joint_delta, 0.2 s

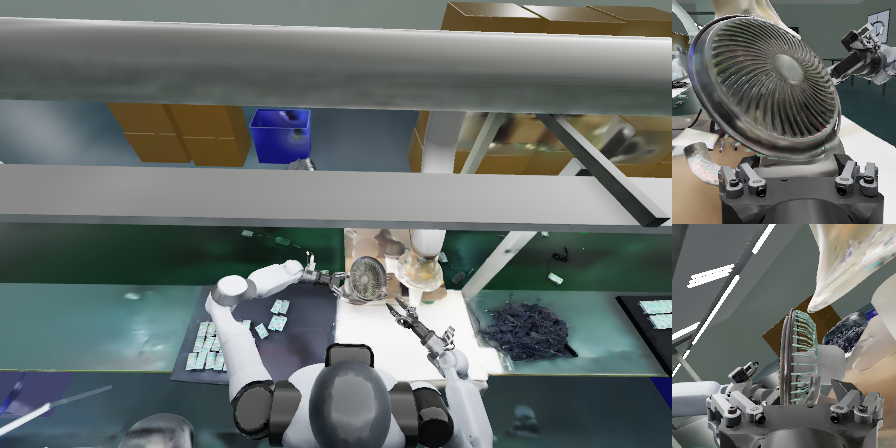R joints -104 54 55 124 75 -20 -38, 381 -210 147, 76 65 4, 54 -59 -61, 90. L joints 155 59 -85 -70 -87 -31 54, 476 -77 59, -19 -96 -19, -98 19 -1, 77. Camera -62 37 1155, 64 -2 -77, 0 -100 2

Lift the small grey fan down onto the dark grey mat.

R511498489495505499500500 L506516497536494504543469
